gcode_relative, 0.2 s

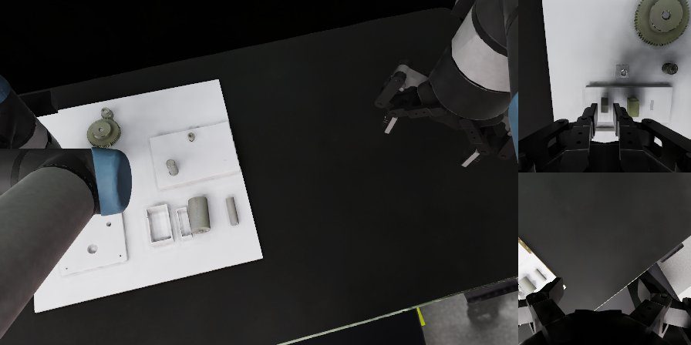R 334 -251 306, 1 1 -100, -67 -74 -2, 85. L 525 250 51, 1 1 -100, -2 -100 -1, 19. Camera 149 4 760, 40 -11 -91, -26 -96 0

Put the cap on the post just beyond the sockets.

T2 G91 G1 X10.0 Y-17.9 Z9.7 A-0.1 B0.2 C0.0 S31.7
